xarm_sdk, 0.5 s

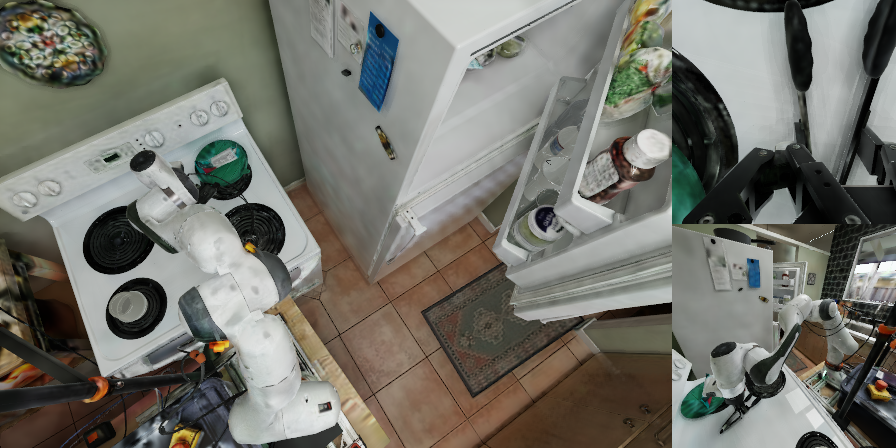R 693 -40 14, 1 0 -100, -30 95 0, 42. Camera 50 -181 1073, 28 -20 -94, -59 -81 0
arm.set_servo_cartesian([693.2, -40.1, 13.7, -179.9, 0.4, -162.3])
arm.set_gripper_position(410)

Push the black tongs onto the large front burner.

arm.set_servo_cartesian([690.8, -39.9, 13.7, -180.3, 0.1, -162.3])
arm.set_gripper_position(2)
